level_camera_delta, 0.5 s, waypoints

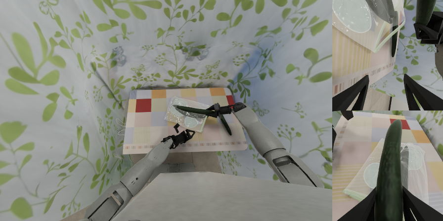R 302 810 368, -83 55 11, 6 -12 99, 37. L 173 837 208, 82 41 39, 39 -91 14, 59. Base. Camera 961, -1 90 43, 100 1 0

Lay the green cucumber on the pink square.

R488500502504478498463 L498497501500500500501
